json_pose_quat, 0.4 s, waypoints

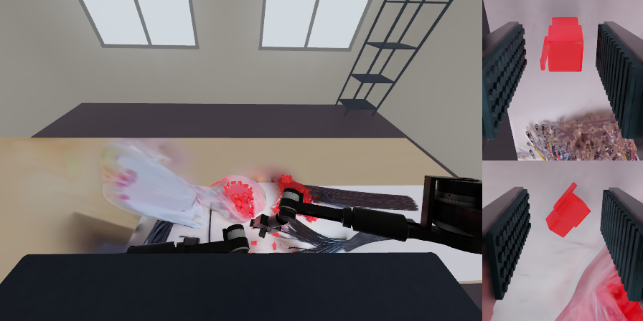R 422 -103 59, 25 18 -95, 26 93 25, 37. L 221 -106 33, 1 -27 -96, 100 5 0, 36. Base. Camera 105 -2 893, 70 -2 -72, -1 -100 2
{"right": {"position": [0.422, -0.103, 0.059], "rotation": [0.111, 0.145, 0.977, 0.109], "gripper": 0.037}, "left": {"position": [0.221, -0.106, 0.033], "rotation": [0.101, 0.684, 0.716, -0.096], "gripper": 0.036}, "base": [0.000, 0.000, 0.000]}

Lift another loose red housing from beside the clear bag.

{"right": {"position": [0.422, -0.110, 0.060], "rotation": [0.139, -0.060, 0.985, 0.087], "gripper": 0.047}, "left": {"position": [0.222, -0.105, 0.063], "rotation": [0.102, 0.684, 0.715, -0.096], "gripper": 0.037}}
